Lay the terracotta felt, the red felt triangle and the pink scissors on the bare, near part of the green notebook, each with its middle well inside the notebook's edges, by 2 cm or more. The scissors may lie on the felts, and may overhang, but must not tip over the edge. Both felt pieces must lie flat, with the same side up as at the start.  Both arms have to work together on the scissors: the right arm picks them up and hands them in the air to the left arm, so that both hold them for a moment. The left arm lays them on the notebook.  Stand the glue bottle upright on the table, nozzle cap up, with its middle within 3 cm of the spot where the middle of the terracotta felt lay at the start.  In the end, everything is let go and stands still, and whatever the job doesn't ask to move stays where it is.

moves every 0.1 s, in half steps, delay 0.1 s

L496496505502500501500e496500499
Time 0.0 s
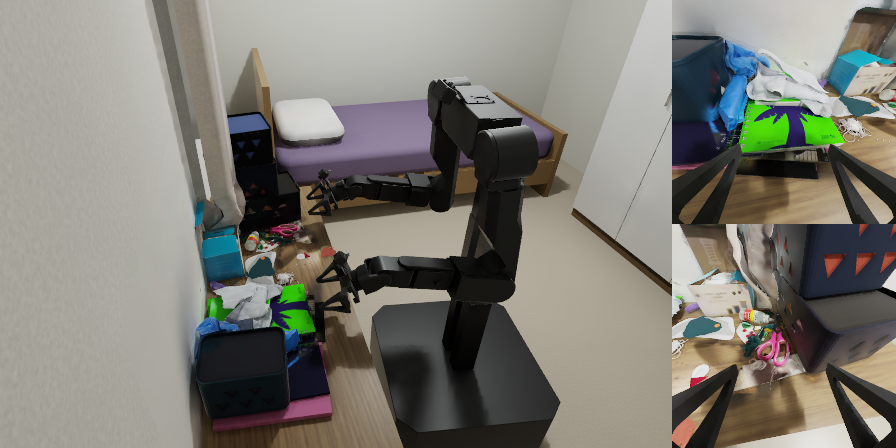C535 R476703575408538490489501599099e594698600 L489703463408538492490497599099e609698465

L483484521510502506500e483500493
L466468547519504512500e468500489
L452452573526506515500e446500485
L440436592535508516500e426498481
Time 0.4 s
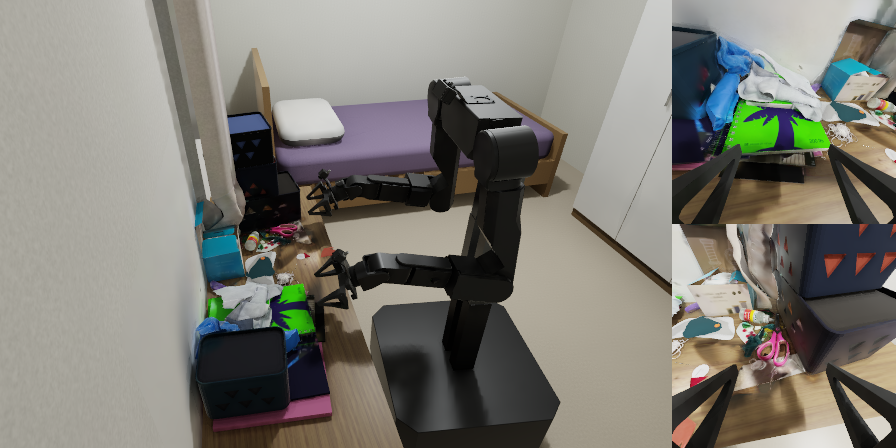C535 R476703575408538490489501599099e594698600 L486701469407536496490486598099e606698465

L443438607536512512500e417494476
L449444618536516508500e410488473
L460456628535518499500e403484473
L475472634534518490500e399478473
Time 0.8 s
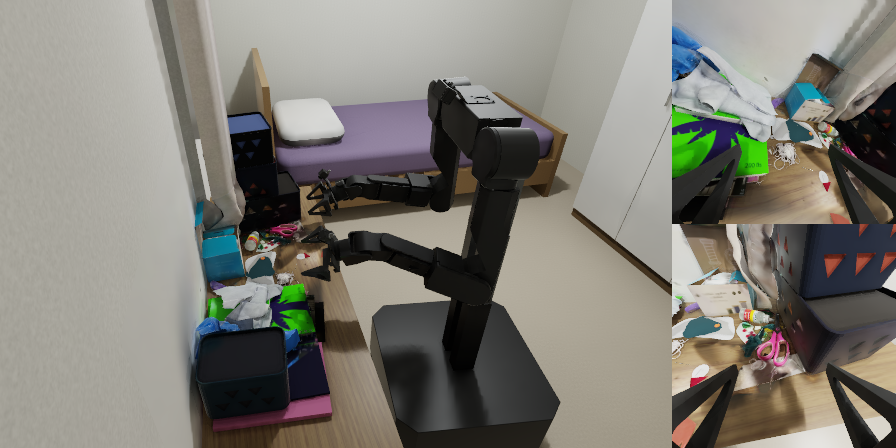C535 R476703575408538490489501599099e594698600 L476691492406530512497456590099e590697462

L491488636526520482500e398472475
L512508634518524475500e402466476
L528526621510524469500e407462479
L543540599498522467500e413460481
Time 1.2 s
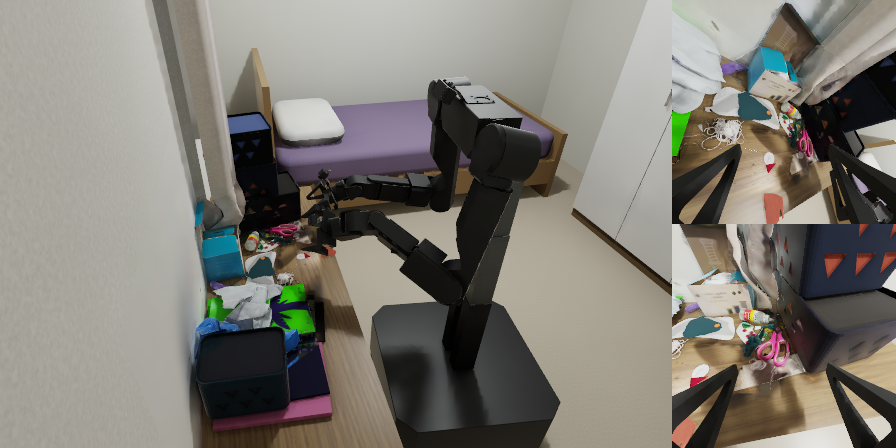C535 R476703575408538490489501599099e594698600 L476692520415542532498437577099e571692459

L554550577492518467500e421458482
L559554553485516468500e429458483
L557552531481516471500e441462485
L549544513481512477500e454466486
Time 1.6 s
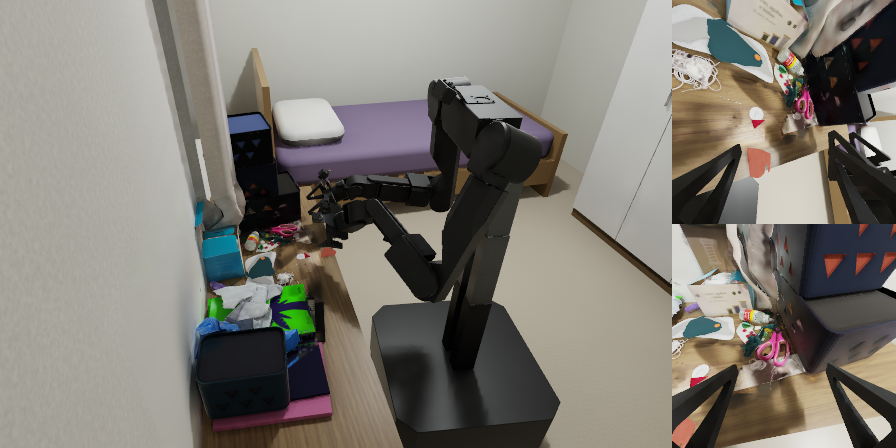C535 R476703575408538490489501599099e594698600 L488703535434564539491442581099e556685457

L537534499482508484500e466474489
L522518494488504491500e478482489
L507506492e491490490
L497498490
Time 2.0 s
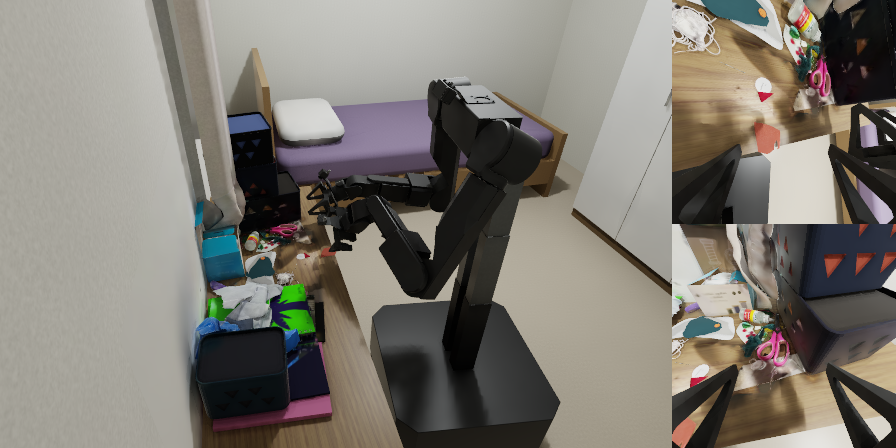C535 R476703575408538490489501599099e594698600 L495709537444575536488450586099e550681456

L497498490
L497498490
L497498490
L497498490
L497498492
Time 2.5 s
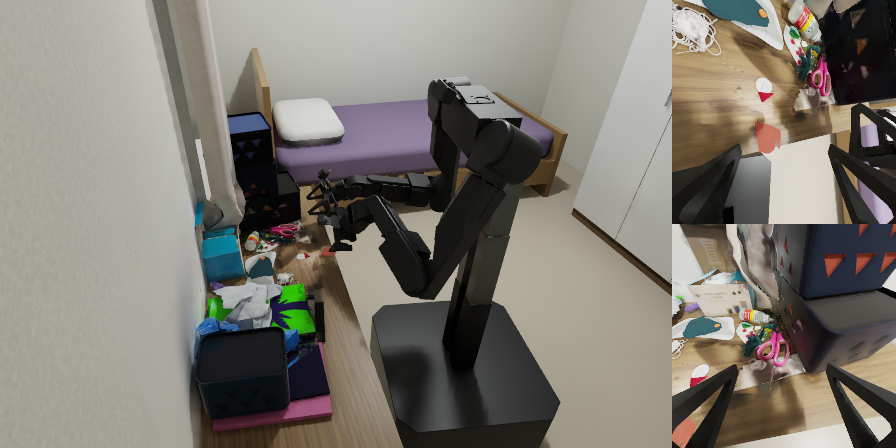C535 R476703575408538490489501599099e594698600 L495709537444575536488450586099e550681456

hold
hold
hold
hold
R500500500500500500461 L500506500495502491466
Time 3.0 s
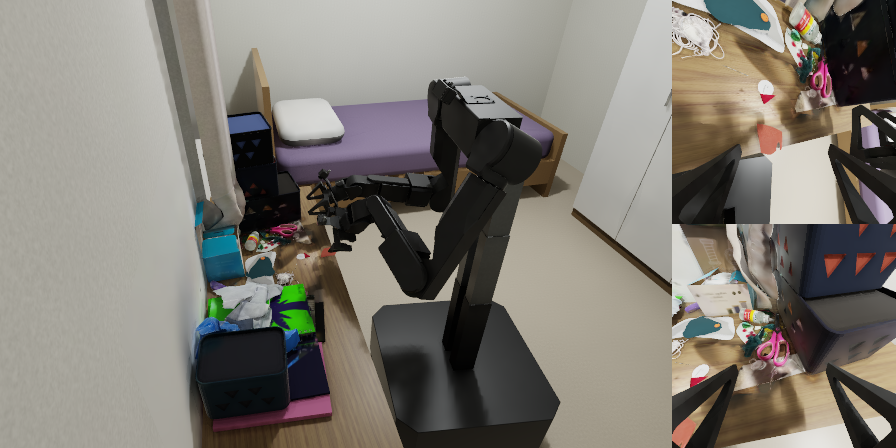C535 R476703575408538490489501599099e594698600 L494709536444575535489451586099e549680455

R500500500500500500461 L499510502488502482466
R500500500500500500476 L491514505480502475479
L490520513476504469500
L489520522475506466500
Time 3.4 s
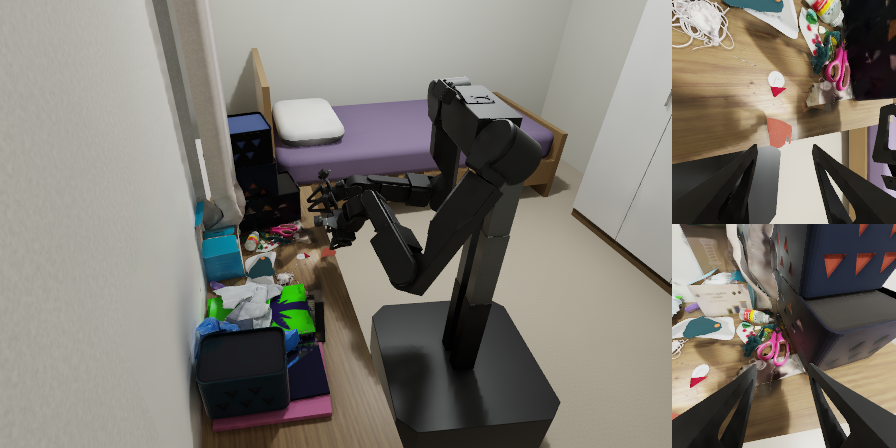C535 R476703575408538490489501599059e594698600 L496711535457586528483462591062e541674457

L488524515471504465500
L484524509470502467500
L487526510471502465500
L486532507474500473500
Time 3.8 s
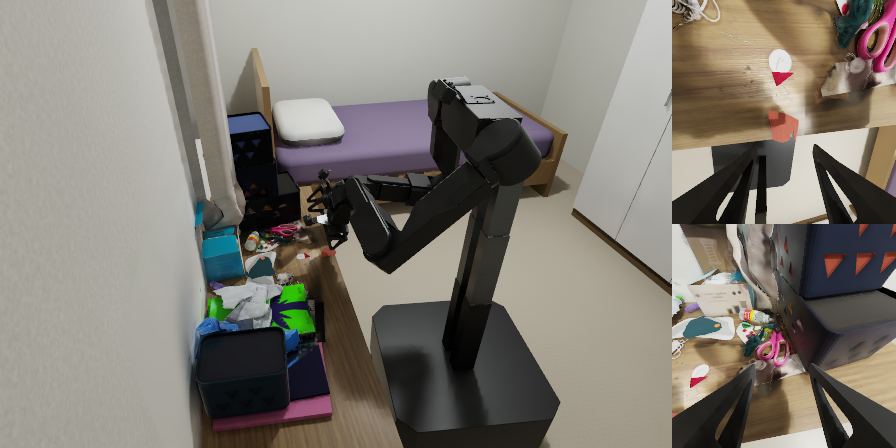C535 R476703575408538490489501599060e594698600 L496715537483598513481484597063e526661467

L483540504476500478500
L494546504487498484500
L488540502493498497500
L499526504
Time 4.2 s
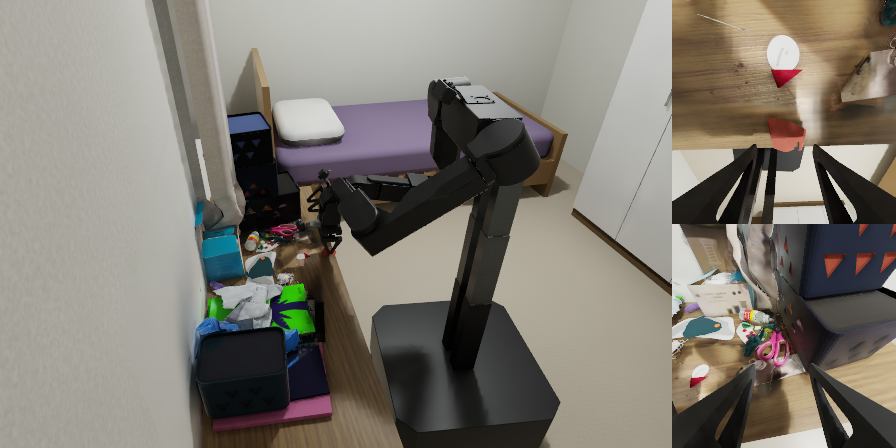C535 R476703575408538490489501599060e594698600 L494721538497600501481498598063e520654476

L502512507
L504506512
L506506513
L505506510
L505508510
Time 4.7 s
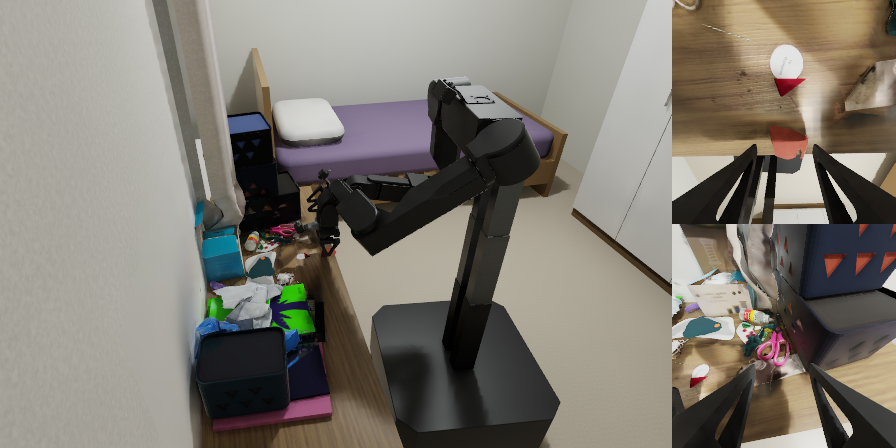C535 R476703575408538490489501599060e594698600 L493722537496600501480499598063e520654476

L505508509
L507506505
L504504501
hold
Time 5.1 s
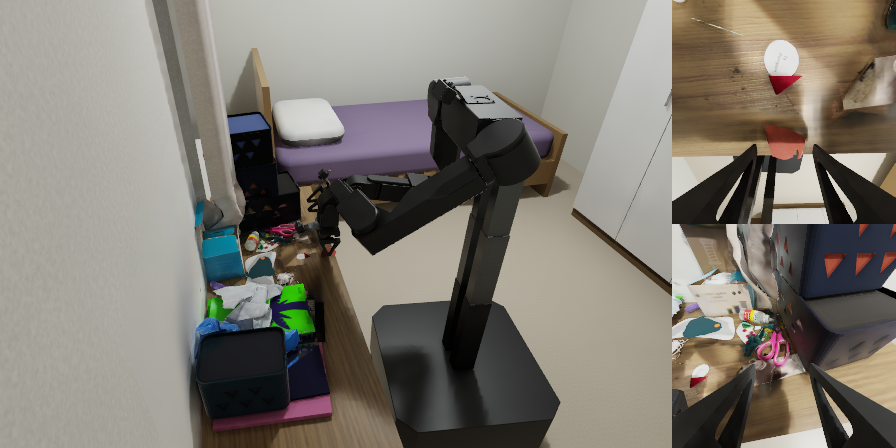C535 R476703575408538490489501599060e594698600 L493723538497600501480499598063e521654478

hold
L501506503500496500500
L501510503500494500500
L503514503501492498500
L497510503501490498500
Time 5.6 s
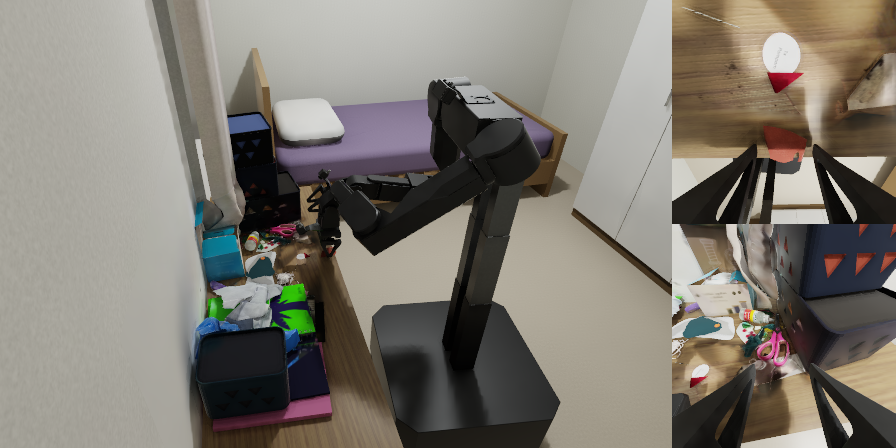C535 R476703575408538490489501599060e594698600 L494725539497600500479499598063e521656478

L495508502500492500500
L495508502502492501500
L497508501
L501506498
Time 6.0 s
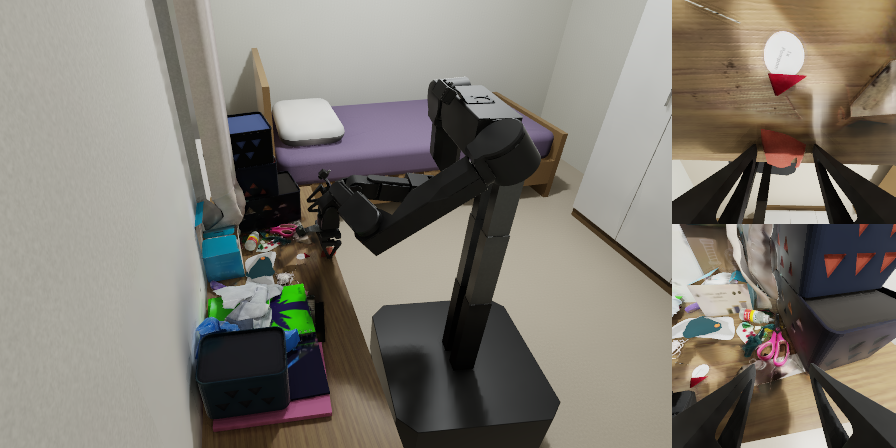C535 R476703575408538490489501599060e594698600 L493726539496600500474499597064e522657480

L501508496
L501508498
L501508498
L501508498
L501508496498498499468
L501508496498498499468
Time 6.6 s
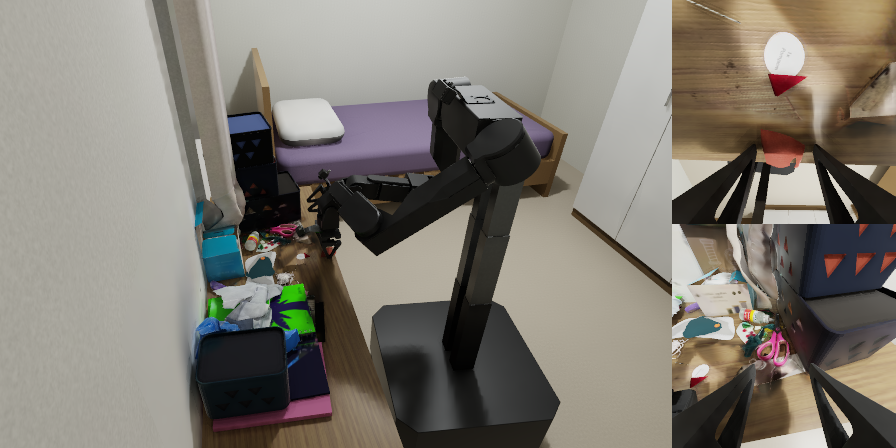C535 R476703575408538490489501599060e594698600 L493726539496600500474499596059e522658480

L502506501501500498480
L504500501501500498488
L504500500501500498488
L503500499501500498488
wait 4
L497488497
L491474494
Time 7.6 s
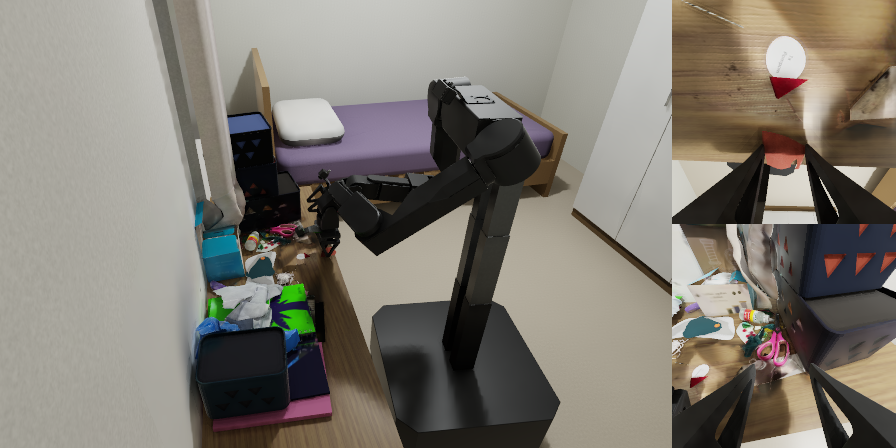C535 R476703575408538490489501599060e594698600 L493726539497600500473499596045e522657480

L485454477
L484440459
L470424424498504506490
L468422397498506506490
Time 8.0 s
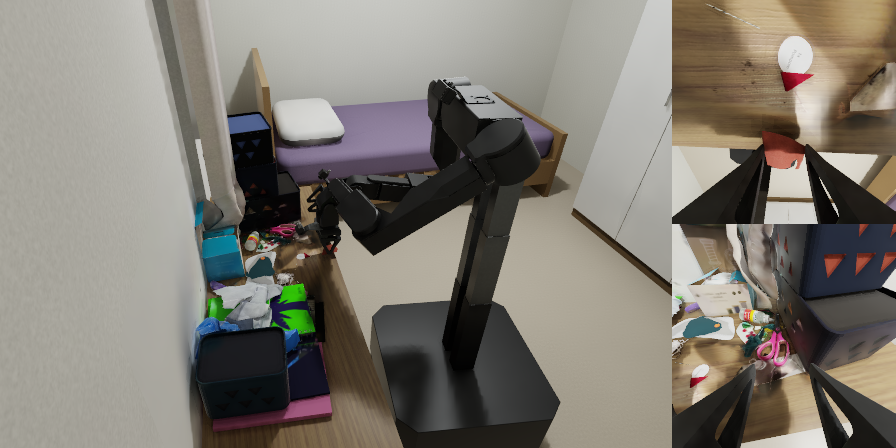C535 R476703575408538490489501599060e594698600 L494721535500600500473500596045e521653475

L462444373497506507490
L460468366498508506490
L466484362495506502490
L462482361495504502490
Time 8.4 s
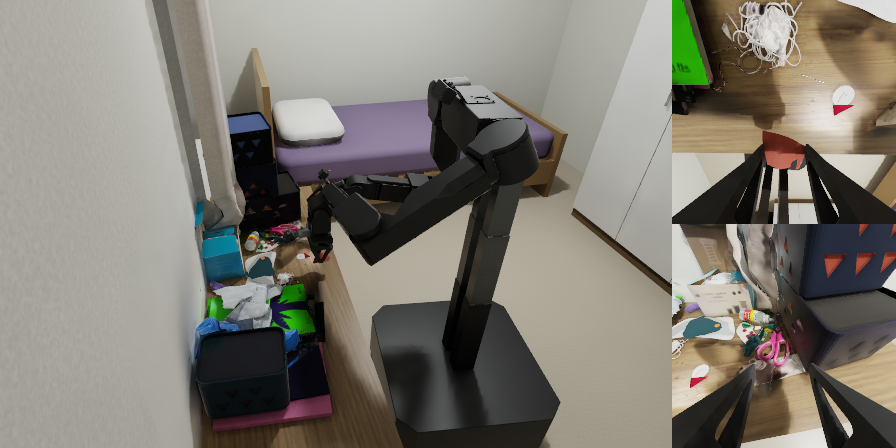C535 R476703575408538490489501599060e594698600 L487714512499600499478500598045e519643455

L460478362497504503490
L459480359495504502490
L460482355495502502490
L457482354494500504490
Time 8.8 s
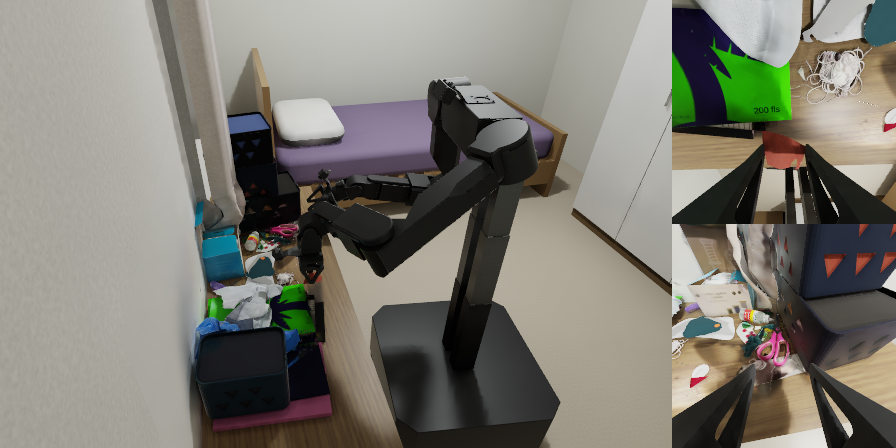C535 R476703575408538490489501599060e594698600 L482713489500600499486501599045e524635438

L457484358492498503490
L461484371492496503490
L467496403494496504490
L473508421497496503490
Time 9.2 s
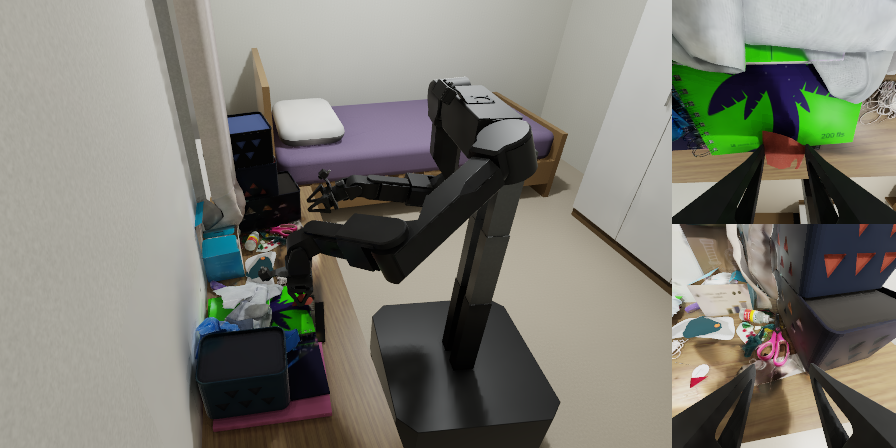C535 R476703575408538490489501599060e594698600 L476713467499600497488503599045e528630428

L482514443
L487514450495494502490
L494512465496494500490
L501516475
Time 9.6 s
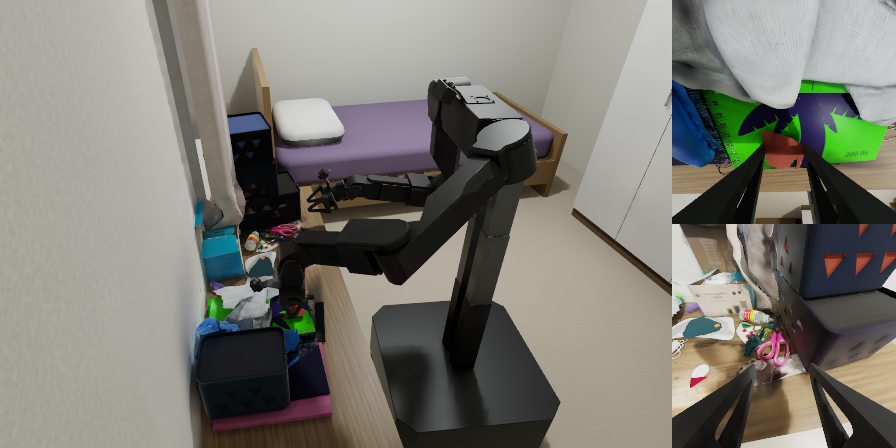C535 R476703575408538490489501599060e594698600 L471715459498600496488503599045e529630427

L501508486
L500500489
L499496491
L499496491
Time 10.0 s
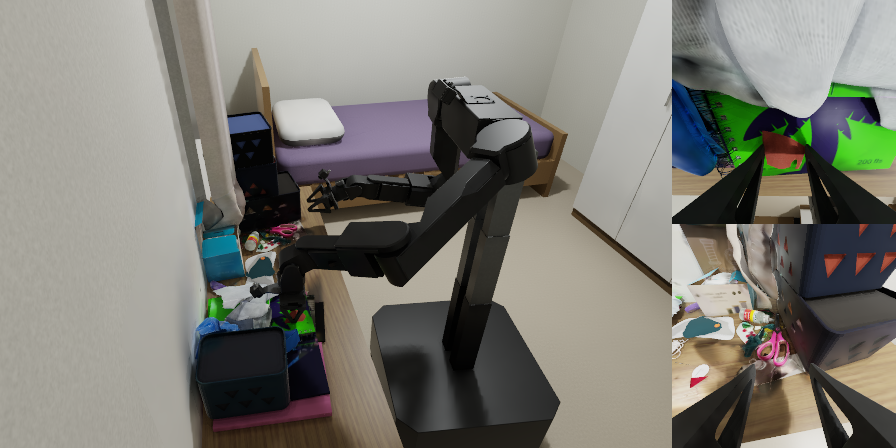C535 R476703575408538490489501599060e594698600 L472717457499600496487504599045e530631427

L499496491499500502518
L498496495499500502518
L500496496499500502515
L500496496
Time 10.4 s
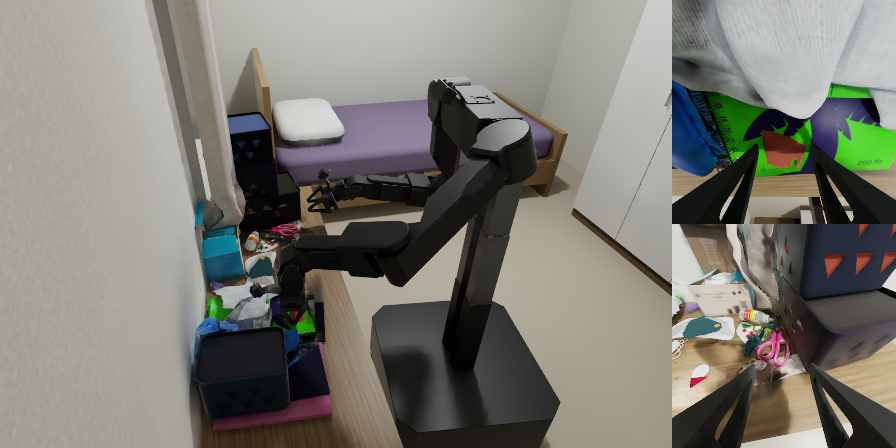C535 R476703575408538490489501599060e594698600 L472717457498600496487504599060e530631427

L500496496
L500496496
hold
hold
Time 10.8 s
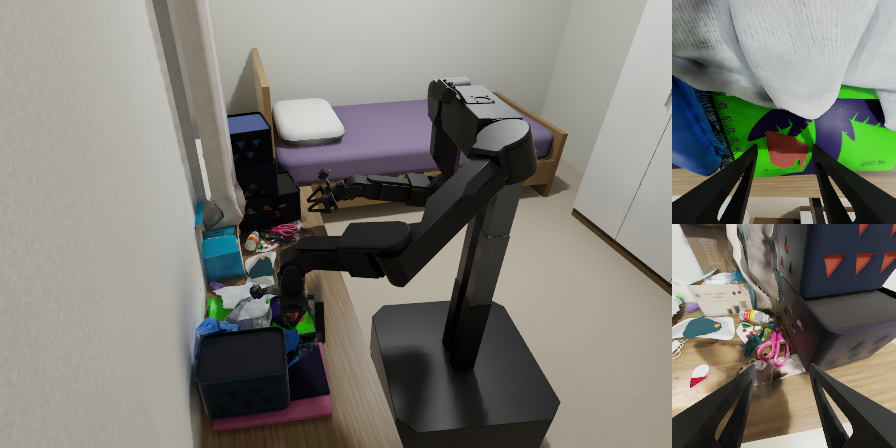C535 R476703575408538490489501599060e594698600 L472717456498600495486504599062e530631427

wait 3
L494488504
L489476506
L496470533501496498500
L498460559502494501500
L503468607506492502482
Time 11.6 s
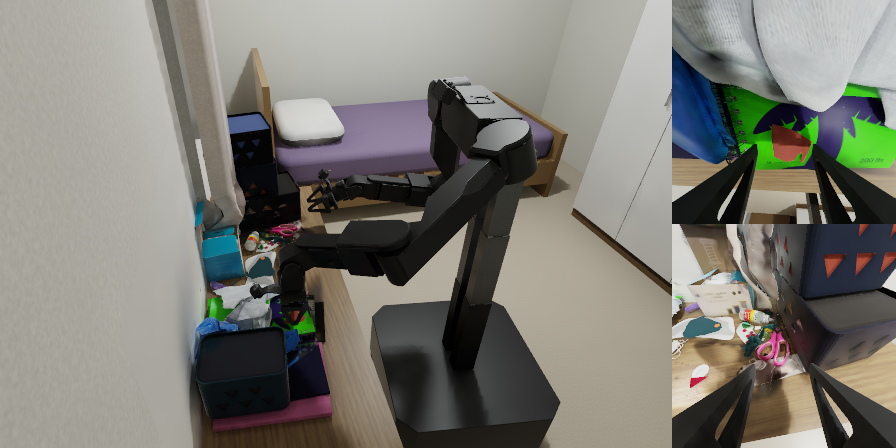C535 R476703575408538490489501599060e594698600 L473715456500600493481507598062e529630428

L506478649508490501482
L505490674510492502490
L506498670510490502500
L512508660510486497500
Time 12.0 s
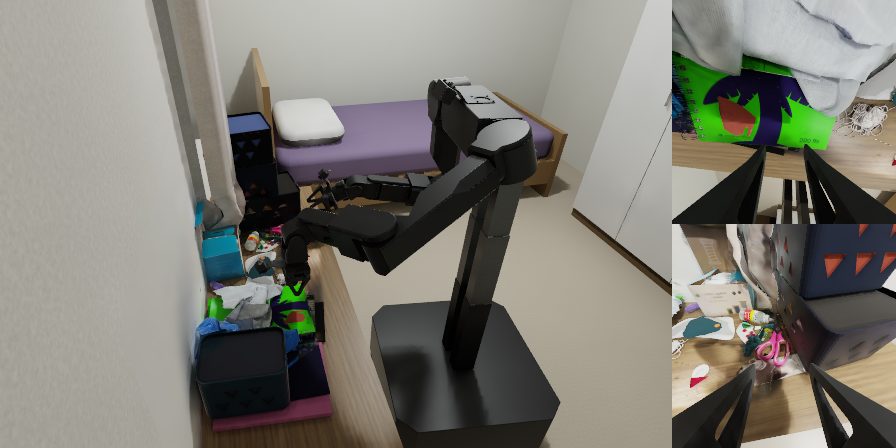C535 R476703575408538490489501599060e594698600 L472710478498600493470506595042e523632438

L516514655510484495500
L512512655510482497500
L510512648508478497500
L510516637508480497500
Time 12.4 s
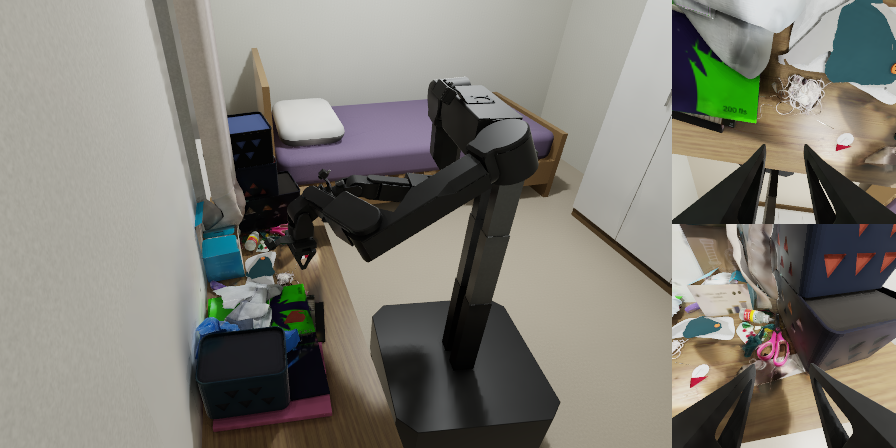C535 R476703575408538490489501599060e594698600 L475710506498600497458502591042e518640457

L510518628508482497500
L509528592504486495500
L509536570504490495500
L508546546502492494500
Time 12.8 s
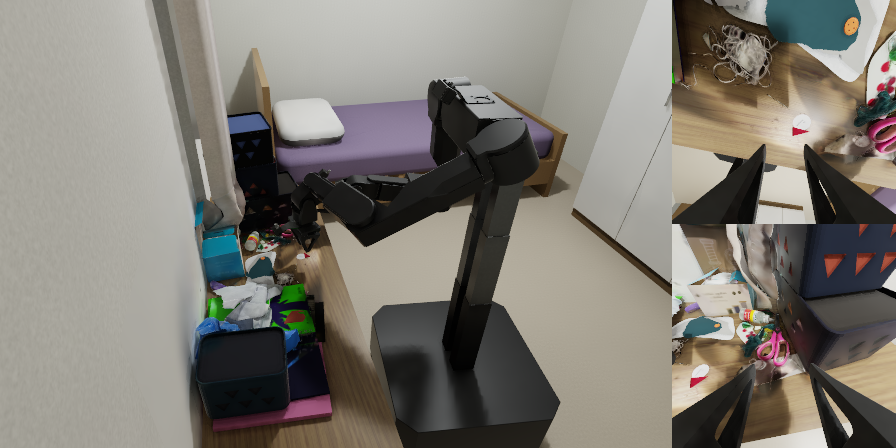C535 R476703575408538490489501599060e594698600 L476713528498600500450499587042e517647476

L509550542502492494500
L508546533500494496500
L511542532502498494500
L508526518
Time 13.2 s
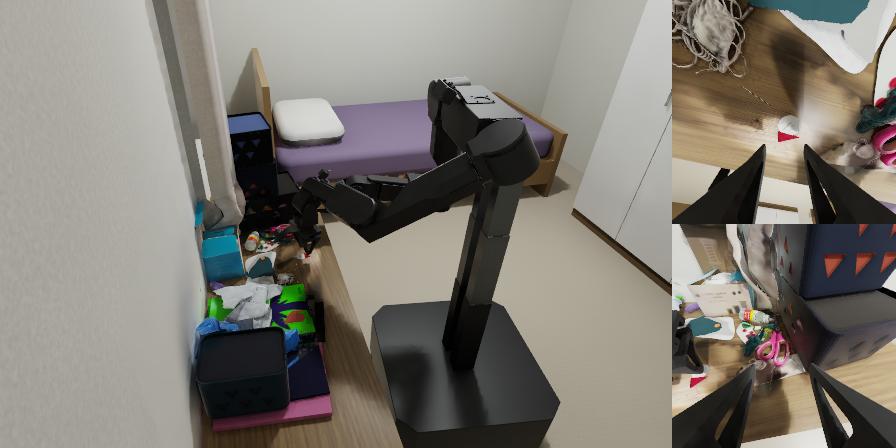C535 R476703575408538490489501599060e594698600 L476721534498600500448499585042e519652484

L509514510
L506506511
L506504511
L506504511
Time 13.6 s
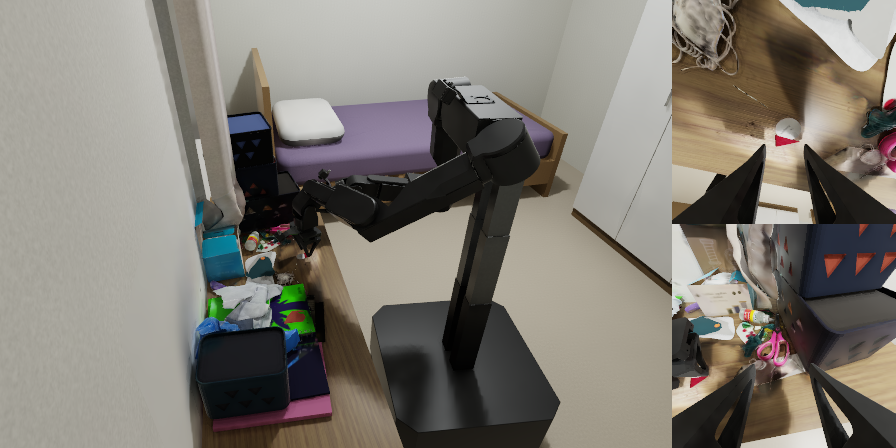C535 R476703575408538490489501599060e594698600 L476723535499600500447500585042e520653486

L506504511
L503502508
hold
hold
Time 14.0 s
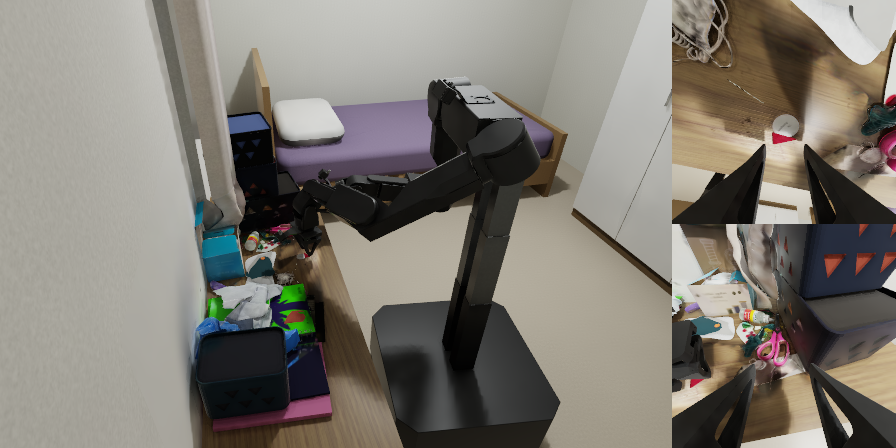C535 R476703575408538490489501599060e594698600 L477724536500600500447500585042e520653487

hold
L500504500
L500508500
L500512500
L500514500
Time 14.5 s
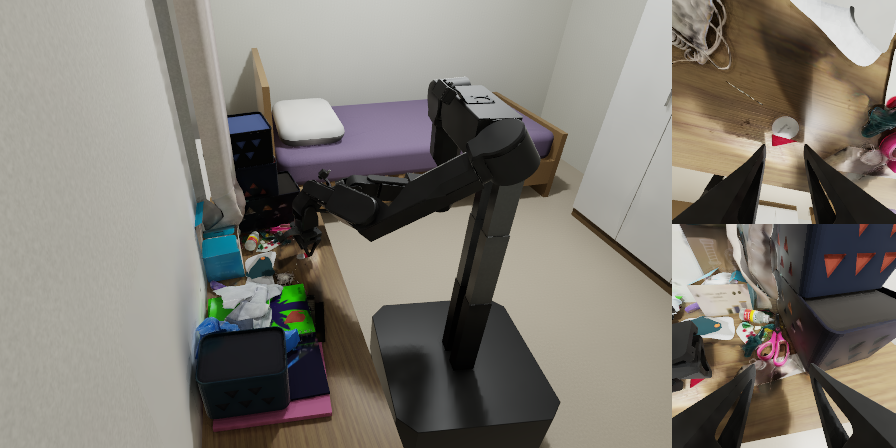C535 R476703575408538490489501599060e594698600 L477724536500600501447499585042e520653487

L500512500
L501512498500498500500
L501508498
L502504501
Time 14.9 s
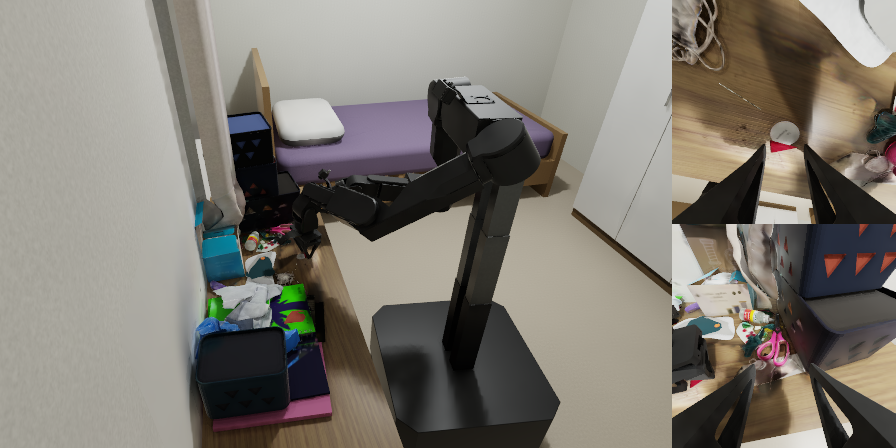C535 R476703575408538490489501599060e594698600 L476726536500600501447499585043e521654488

L503504499
L503504499
L503504499
L503504499
L503504499
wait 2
L503504499
L503504499
L503504499
hold
L503504499500500500495
L503504499500500500495
L502504501500500500491
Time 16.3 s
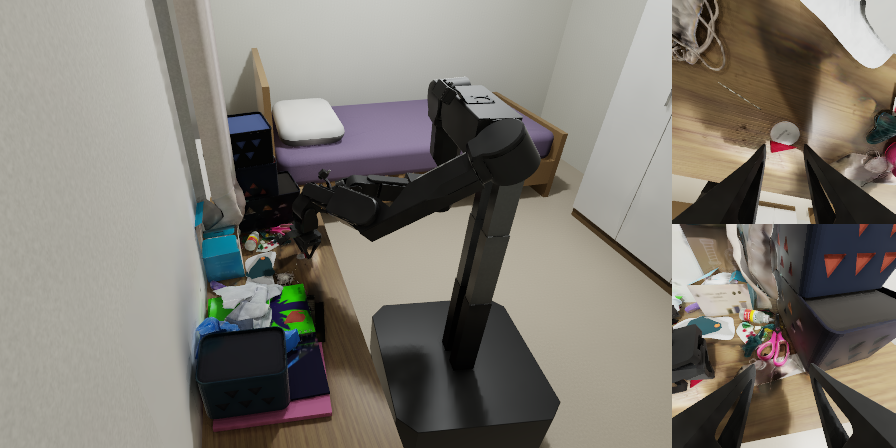C535 R476703575408538490489501599060e594698600 L476726536500600501446499584041e521654488

L502504501500500500491
L501504503501500498491
L501504503501502498491
L501504503500502500491
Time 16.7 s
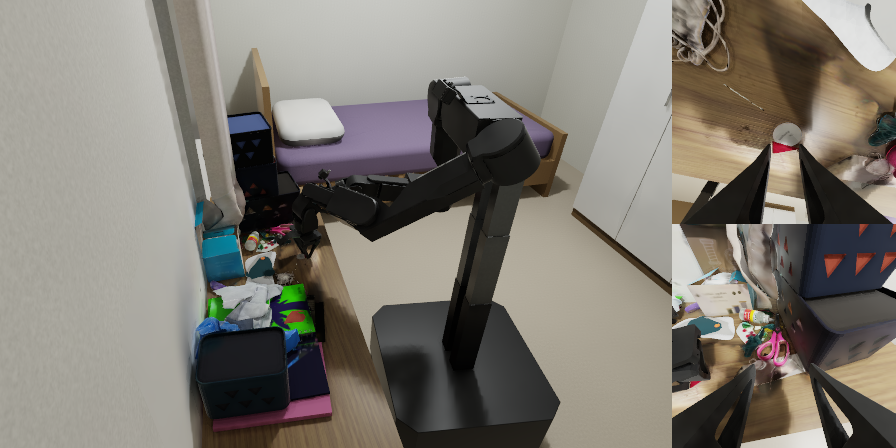C535 R476703575408538490489501599060e594698600 L476726535500600500445500584030e521654488

L500502504500502500491
L502502505502502501491
L502502505500502500492
L504502506503502499495
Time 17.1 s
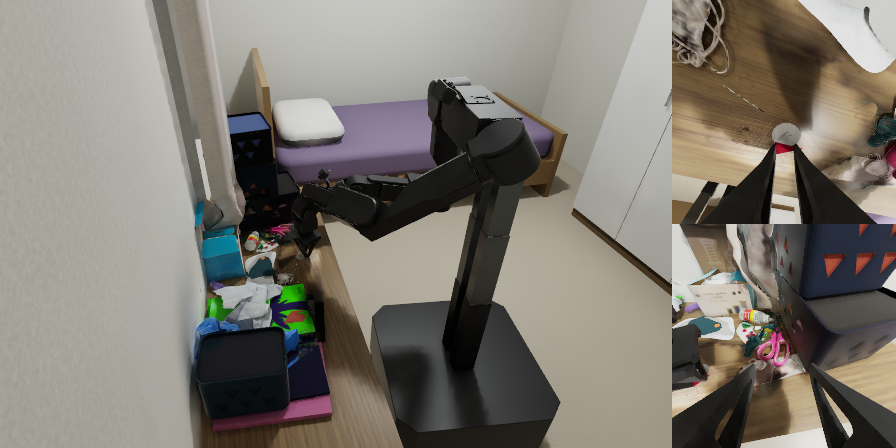C535 R476703575408538490489501599060e594698600 L476726535500600500445500584020e521654488

L504502506503502499495
L502502505500502500495
L502502505500502500505
L502502505
L504502506
L504502506
L504502506
L504502506
L504502506
L504502506
L504502506
L504502506
L502502505
L504502506
L504502506
L497490503
L493476502
R494504487500504489500 L489456479500504500500
R487508473501508481500 L487440456499506502500
R470500452500510478500 L471428411498512506500
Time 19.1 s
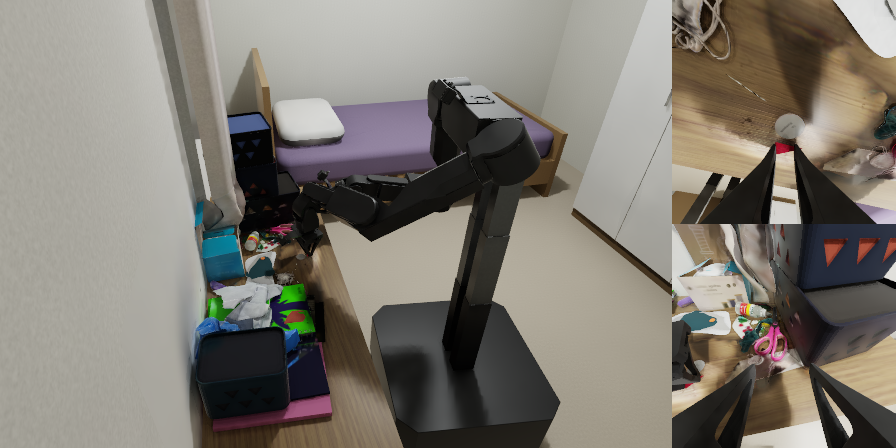C535 R476705576411545493492500600060e593698598 L478724535504600501446501584020e520652485

R464506434496510473500 L464426378498516506500
R454520443497510471500 L461448358495520507500
R449534454499510470500e411494463 L467470360496524505500
R442542468500508472500e410488484 L472480358494524504500
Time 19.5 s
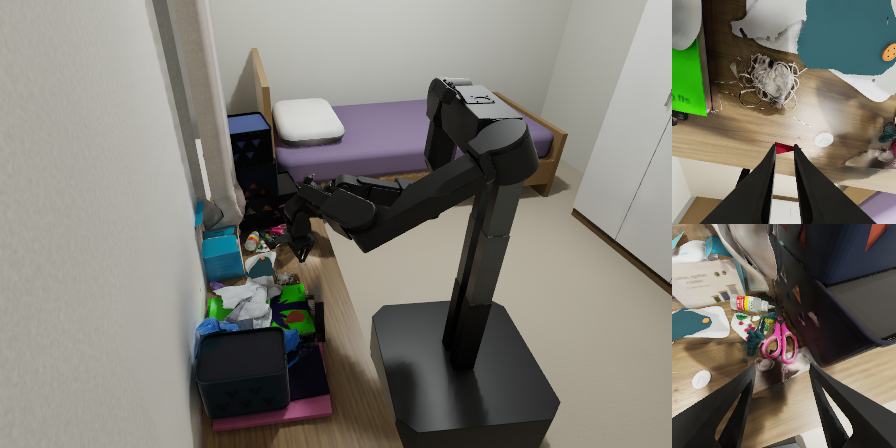C535 R469707569421561501502502600060e580699588 L473716512503600500456501590020e517644465

R439546476502504477500 L471480355493522502500
R450550491504504480500 L468478356493520502500
R462550492500504483500 L467476360492518503500
R478546489500502489500 L473488382495510502500
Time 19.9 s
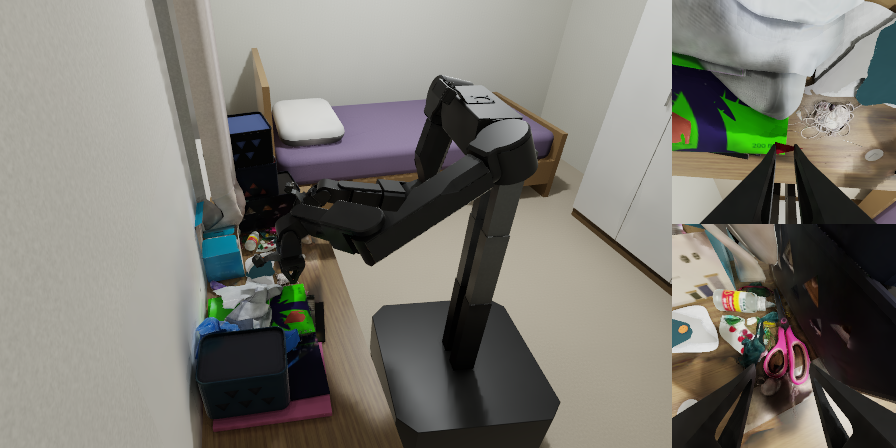C535 R459714566430572504506500600060e566697586 L469715488503600499474502596020e519636448

R487538490498502493500e480494507 L478498399495504502500
R496524494e486494514 L483506424
R495510491 L488510437
R493500506 L491504458
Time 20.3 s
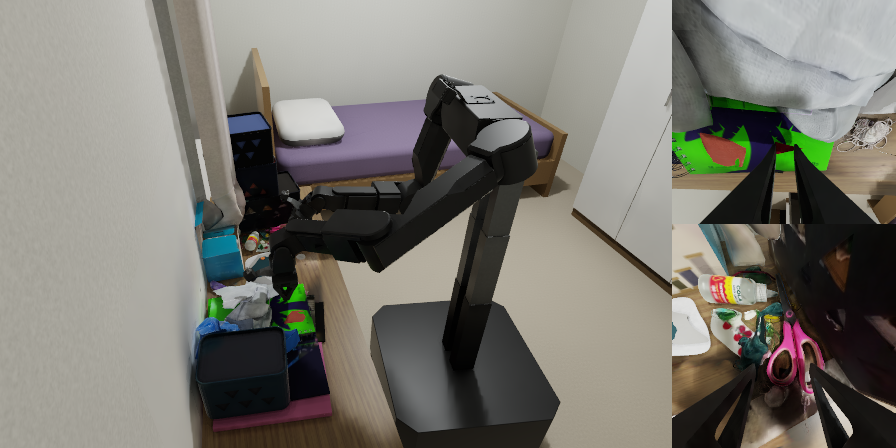C535 R458720564434575504508501600060e563696585 L465716474502600498479503598020e522634441

R493500508 L492494471
R495500507 L497492481
R494500504 L496492483
R496500505 L496492483
